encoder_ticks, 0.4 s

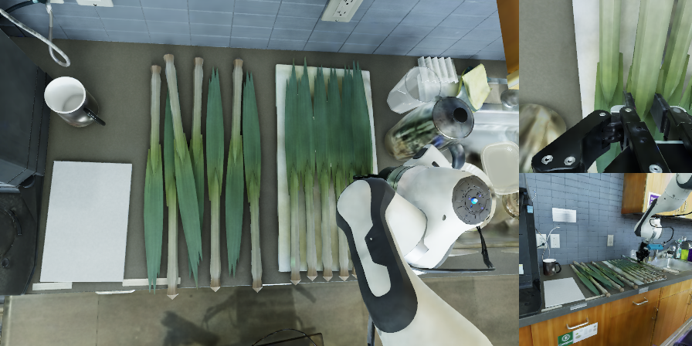R joints 13 16 -36 -125 26 149 -35, 563 -238 209, 25 -3 -97, 14 99 1, 23. Camera 489 141 998, 15 -16 -97, -16 -98 14
2191,2233,1635,622,2346,3744,1648,23

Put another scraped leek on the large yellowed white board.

2168,2261,1640,659,2361,3726,1629,0
